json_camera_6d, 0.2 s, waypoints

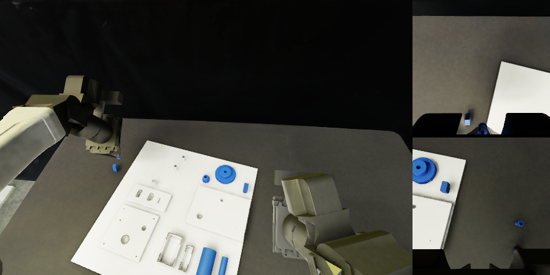R 166 217 442, 9 17 98, 99 6 -10, 26. L -258 51 595, 6 22 97, 100 3 -6, 10. Camera 569, -3 -63 -78
{"right": {"position": [0.166, 0.217, 0.442], "rotation": [0.076, -0.984, 0.160, 0.993, 0.061, -0.098], "gripper": 0.026}, "left": {"position": [-0.258, 0.051, 0.595], "rotation": [0.047, -0.974, 0.220, 0.997, 0.033, -0.064], "gripper": 0.010}}

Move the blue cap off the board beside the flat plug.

{"right": {"position": [0.118, 0.231, 0.429], "rotation": [0.150, -0.988, -0.022, 0.975, 0.152, -0.161], "gripper": 0.027}, "left": {"position": [-0.299, 0.051, 0.612], "rotation": [0.020, -0.966, 0.258, 0.999, 0.011, -0.039], "gripper": 0.000}}
